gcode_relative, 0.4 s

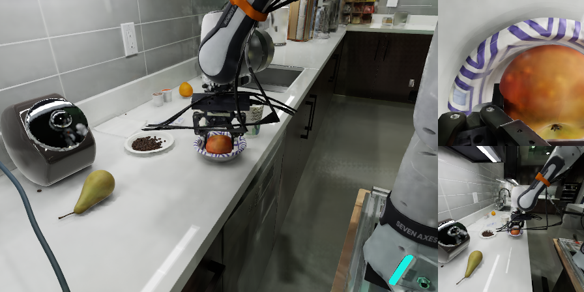R 474 -93 35, 1 0 -100, 88 48 1, 69. Camera 99 516 427, 46 -75 -48, -85 -52 -1

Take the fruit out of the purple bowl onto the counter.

G91 G1 X-0.6 Y-0.2 Z31.5 A0.0 B0.0 C0.0 S29.4
